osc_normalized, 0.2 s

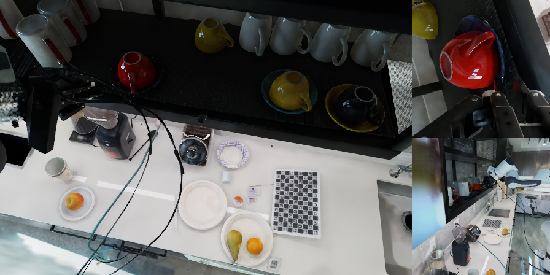R 632 -70 713, 71 -38 -59, -52 28 -81, 17. Camera 321 -417 1199, 46 13 -88, 25 -97 -1

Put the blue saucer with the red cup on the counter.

[0.095, -0.075, -0.093, -0.010, -0.011, 0.013, 0.61]
